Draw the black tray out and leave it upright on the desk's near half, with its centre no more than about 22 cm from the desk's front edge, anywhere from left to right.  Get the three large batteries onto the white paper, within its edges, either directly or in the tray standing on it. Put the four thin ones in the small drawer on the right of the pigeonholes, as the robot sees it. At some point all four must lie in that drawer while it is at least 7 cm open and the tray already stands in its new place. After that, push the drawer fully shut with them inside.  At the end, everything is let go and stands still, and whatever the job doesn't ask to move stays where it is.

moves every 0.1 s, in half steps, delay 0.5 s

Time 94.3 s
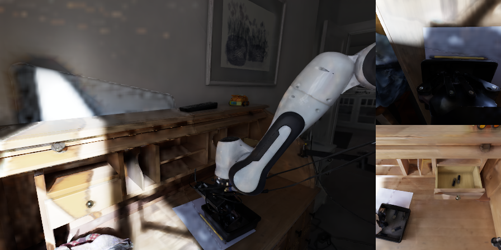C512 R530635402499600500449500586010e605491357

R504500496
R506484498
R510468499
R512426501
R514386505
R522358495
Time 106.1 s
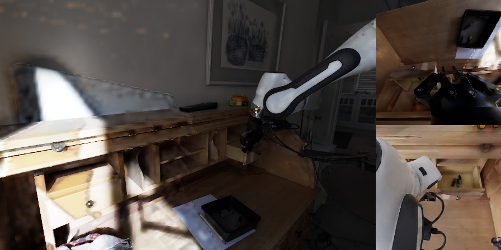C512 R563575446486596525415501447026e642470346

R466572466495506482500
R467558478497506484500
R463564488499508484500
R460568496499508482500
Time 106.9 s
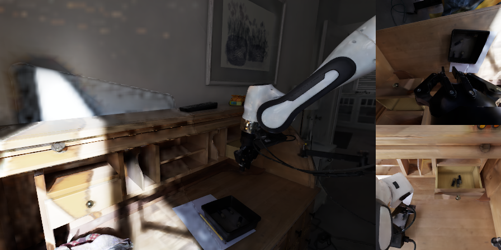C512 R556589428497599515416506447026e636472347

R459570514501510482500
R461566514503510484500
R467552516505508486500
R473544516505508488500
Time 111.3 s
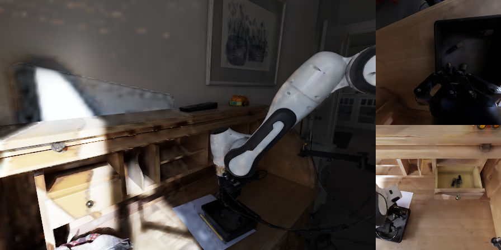C512 R543629423520598508415522452026e606493362

R487518509
R487514509
R487514509
R487512509
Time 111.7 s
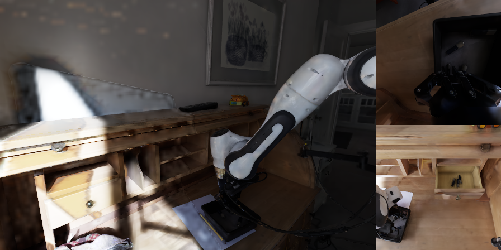C512 R543631423520598508415521452026e606494363

R487512509
R492512508
R494508506502500502474
R496504504500500500474
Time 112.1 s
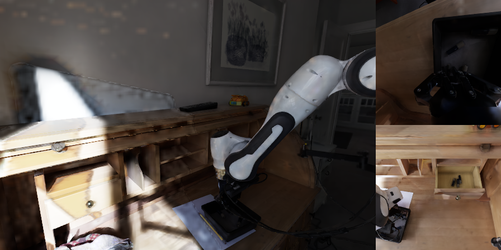C512 R544632423520598508415521452026e605495363

R498500504500500500476
R498498502500500500486
R500498502500500500490
R500498500500500500490
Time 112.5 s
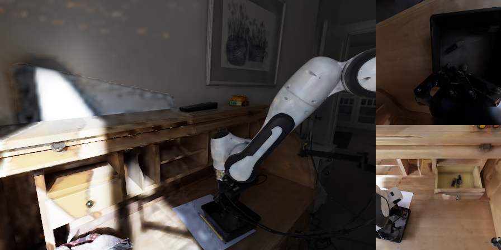C512 R542634424519598509414521453025e605495363

R502500500500500500490
R502500498
hold
hold
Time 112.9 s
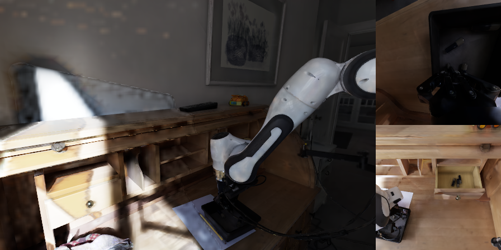C512 R542634424518598509414520453010e604496363

hold
R502484494
R503468490
R503426486
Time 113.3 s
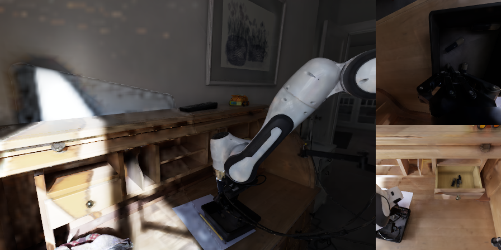C512 R542634424518598509414520453010e604496363

R503386482
R521360481
R539348480
R541388478
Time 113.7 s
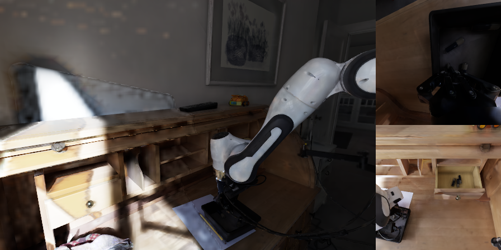C512 R542634425518598509414520453010e605495363

R539432476494498496490
R531472478494496496490
R525494479494496496490
R519500483494494496490
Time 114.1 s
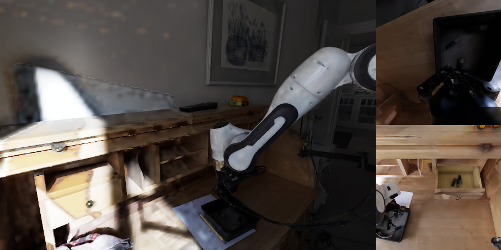C512 R541621426517598511414520454010e609491361

R517498485496494498490
R511494489496496498490
R509490490
R504490494
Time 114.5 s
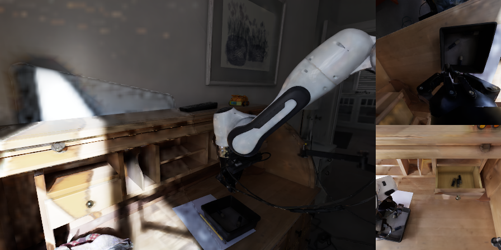C512 R544610425517598511413520455010e615484357

R500492496
R498498496
R498502496
R498504498
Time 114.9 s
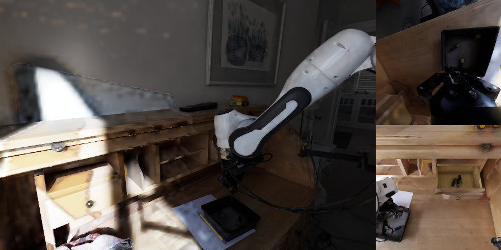C512 R546611424519598509414521453010e615484357

R498504498
R496502500
R496502500
R496502500
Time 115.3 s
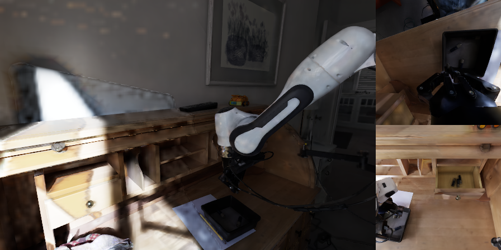C512 R546610423519598509414521453010e616483357

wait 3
R505476510502498506490
R511450519503496510490
R522408531507494518490
R534376538511492525490
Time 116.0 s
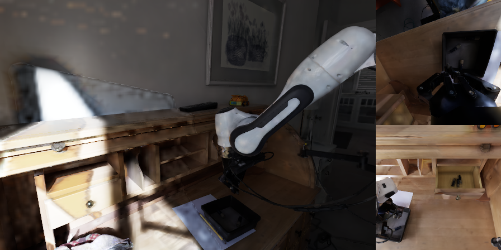C512 R546610423519598509414521453010e616483356

R545362549514490531490
R555362555516492531490
R562378568518494531490
R566394580518496529490
R560420580517496525490
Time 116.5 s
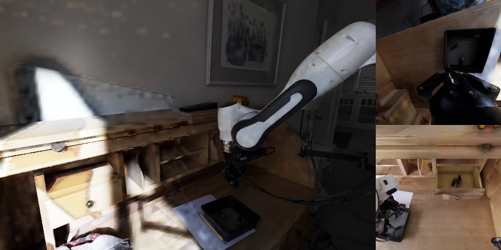C512 R547603426515598510414518452010e620481355

R552440577517498521490
R542454574517498519490
R525472552513498515490
R525476554513498513490
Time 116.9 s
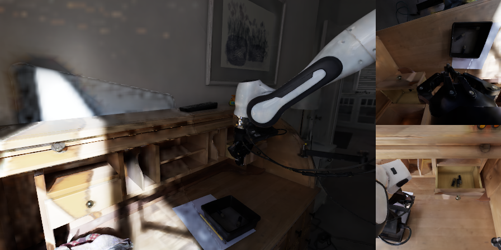C512 R554583437500598518413509451010e633473350

R527472560513498513490
R534466572515500515490
R529472558513500511490
R530478564515500511490
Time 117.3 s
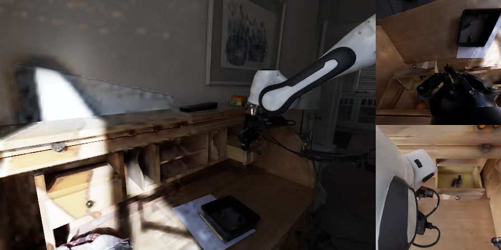C512 R562572449490596525413504451010e641471347

R528484572517498511490
R531486584519498513490
R526496568516498509490
R526512574516500507490
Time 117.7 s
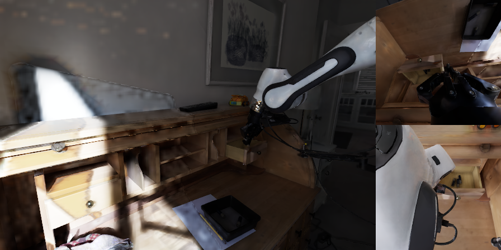C512 R567569458485594530412501452010e642471348

R522522579518500507490
R523530591520500509490
R515552591516498507490
R505566586514498503490
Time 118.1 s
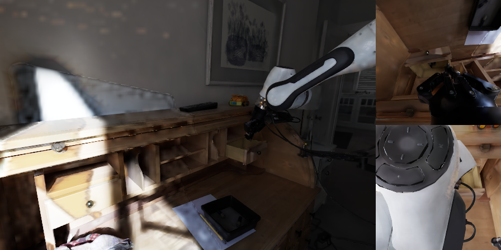C512 R572565467480591537412500452010e643471349

R494554568512498501490
R479554557510498499490
R473550549508498500490
R473546545506498500490
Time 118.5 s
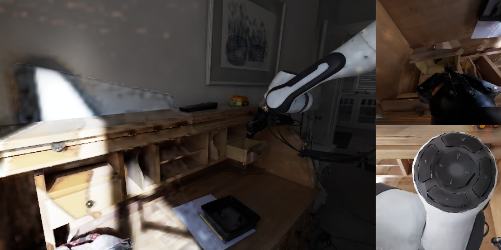C512 R576568476475587542412498453010e641472353

R480538541
R484532539506500498490
R486526535506500500490
R486522531506500500490
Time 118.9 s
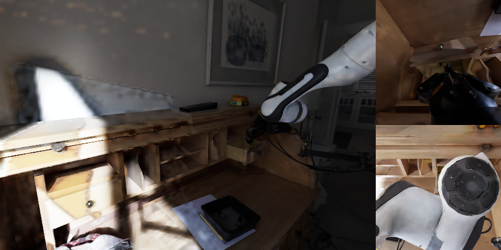C512 R577577484475586545412499453010e636476360

R486520529506498500490
R486518529506498500490
R486518529506498500490
R488518527506498500490
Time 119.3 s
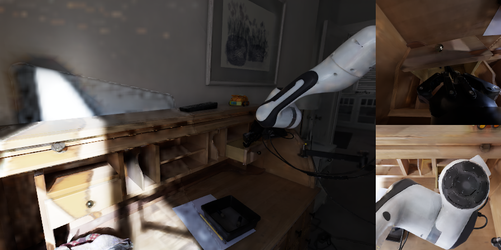C512 R575582486475586545412499452010e633479364

R489516525506500498490
R491510524506500498490
R491506522508500498490
R493502520508500500490
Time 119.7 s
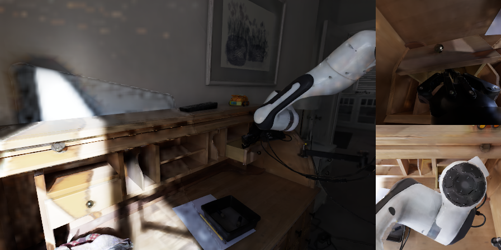C512 R574586488474586545412498453010e632481367

R493500518506500500490
R493500518506500500517
R493500516506498500517
R493502514504498500516
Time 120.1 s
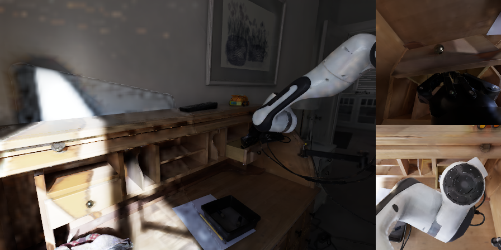C512 R574588489474586544412498453010e631482368

R495504510504498498508
R498502508
R500500504
hold
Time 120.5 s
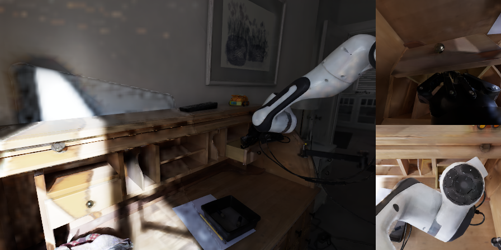C512 R573588490474585546412499453014e630482368

hold
hold
hold
hold
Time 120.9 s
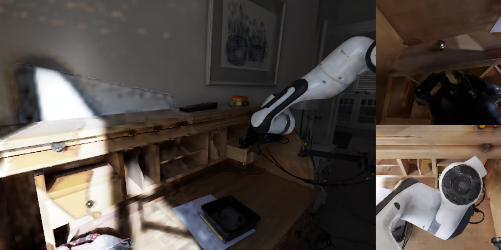C512 R573588491474584547412500452026e630483369

hold
hold
hold
hold
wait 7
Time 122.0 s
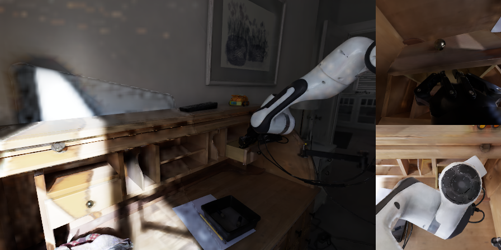C512 R572588492474584547412500452026e629483370

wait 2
R509476486
R515452475
R524420457
R531400442
R540410424496504504474
R549428413498506506474
R551452409500506506476
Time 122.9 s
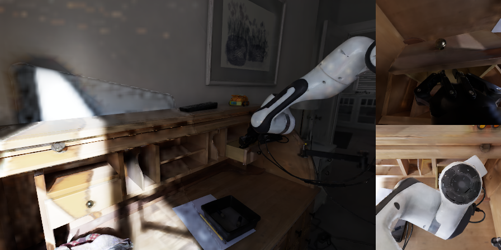C512 R573588492475584548413501451026e629483369

R553482405502506506486
R551498405508506506495
R551506405510508509500
R536506428508506506500
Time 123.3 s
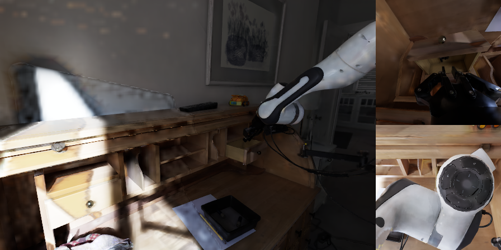C512 R576575488475583549413502451023e635477361

R521528443508504508500
R510550461512504509500
R506572470514504509500
R488574493512504507500
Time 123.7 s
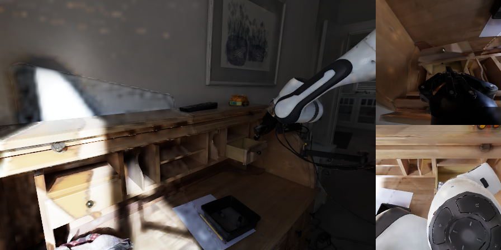C512 R585570475474582552411501454000e645471350

R473568516508504506500
R460544542506504504500
R455524558
R450508571
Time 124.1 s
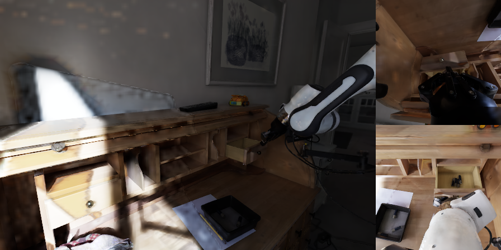C512 R588574466473579555411501455000e649469345

R443500579
R435502584
R431506590
R428508596
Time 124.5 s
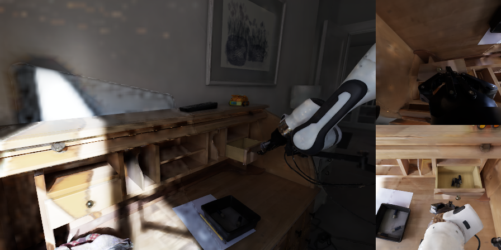C512 R587584464472576558410500456000e643471351

R429508594
R439508583
R448508573
R454508564
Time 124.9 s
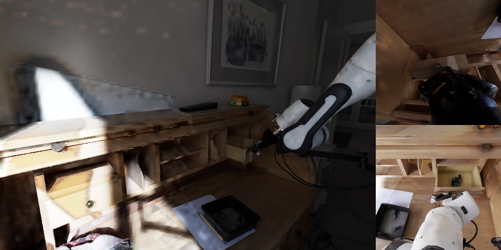C512 R580584472471575560410500456000e638474357

R463508554
R467508548
R471508544
R474508541
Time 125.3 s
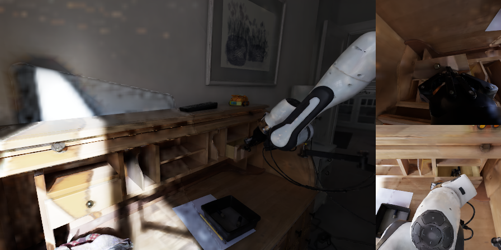C512 R572584481471575560410501456000e633478363

R474508541
R474508539
R474508539
R476508535
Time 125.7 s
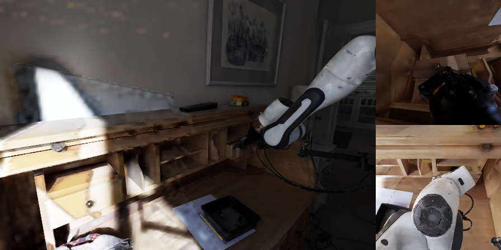C512 R568584486471575560410501456000e631481366

R480508531
R485508525
R489508523
R489508519
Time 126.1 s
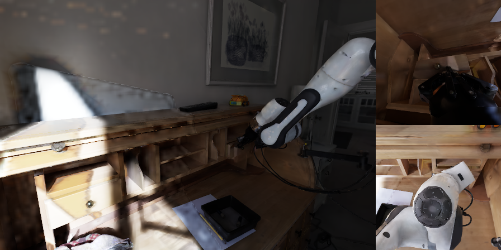C512 R566584488472575560410501456000e630482367

R489508519
R491506518
R489504515
R487500513
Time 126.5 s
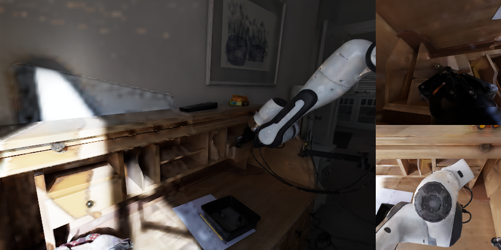C512 R565584490472575560410501456000e629483369

R487500513
R487498513
R487498513
R487498513
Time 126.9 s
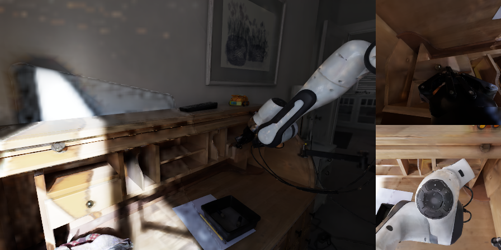C512 R565585491472575559410501457000e629484370

R487498513
R487498513
R487498513
R487498513
R502494496
R515490479
R529486452502500502540
R542482426502500502540
R549480415502500502540
R552478403500500502540
R548478401500500502540
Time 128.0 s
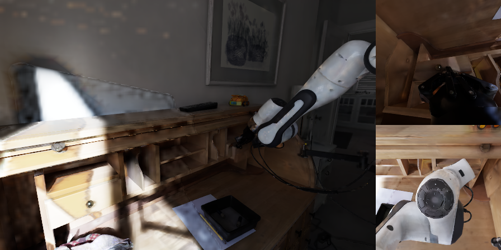C512 R565585491472576559410500457000e629483369

R543478404500500502531
R539482412500500502522
R530486426500500504513
R526490435
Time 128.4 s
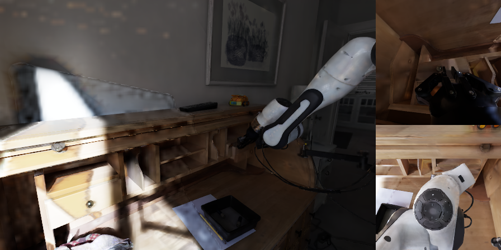C512 R568584486472575560410501457024e631481366

R525492445
R523492451
R523492455
R521492455
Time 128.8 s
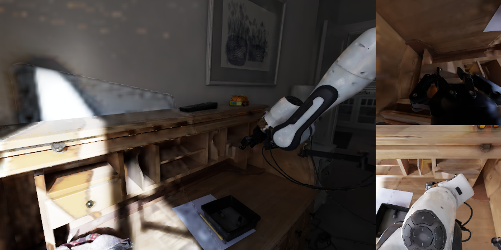C512 R573582477473575560410502457057e633476358

R519492455
R518494457
R514496461
R514498469
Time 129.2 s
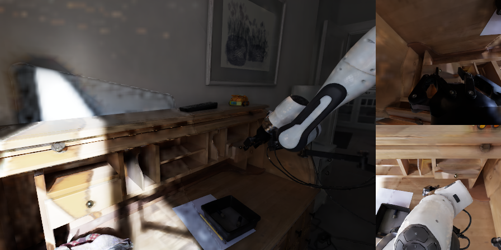C512 R575581473473575560410502457060e634475355

R513498475
R515498477
R515496479
R513496479
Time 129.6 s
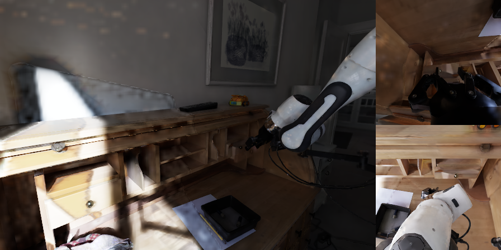C512 R576580469473575560410502457060e635473352

R509498480
R507498484
R504498492
hold
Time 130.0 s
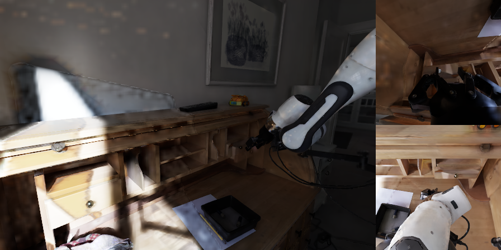C512 R576580468473575560409501458060e635473351

hold
R498500504
R498500504
R498500504
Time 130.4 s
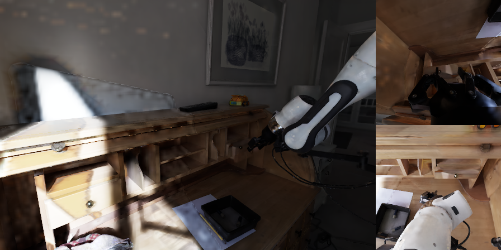C512 R578580466472575560410500457060e637472350

R500502504
R500502504
R500502504
R500502504
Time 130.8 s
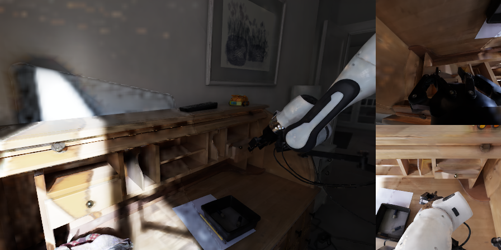C512 R578580465471575560410500457060e639472349

R500502504
R500502504
R500502504
R500502504
R500500504
R498500504
R498498504
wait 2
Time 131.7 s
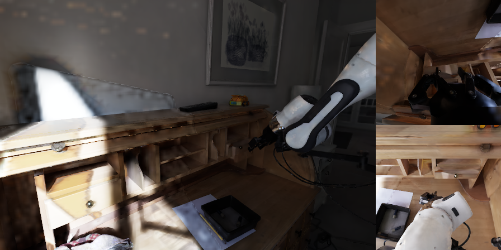C512 R578580465471575560410500457060e638472349

hold
hold
hold
hold
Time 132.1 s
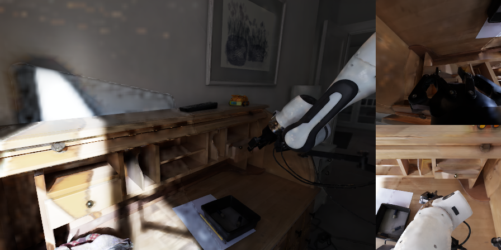C512 R578580466471575560410500457060e638472350

done
